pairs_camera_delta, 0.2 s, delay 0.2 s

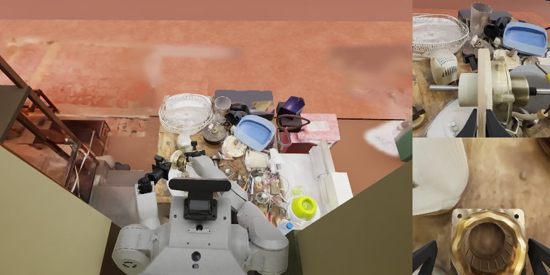R -75 128 1765, -5 0 100, 99 -12 5, 89. L -202 147 1393, 49 -44 75, 87 27 -42, 8. Camera 1623, -2 -52 -86

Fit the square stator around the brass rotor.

R: position x=+0 y=+4 z=+10 rotation rx=+0.0 ry=+0.2 rz=+0.0 grip=+1 | L: position x=+0 y=+0 z=+0 grip=-8
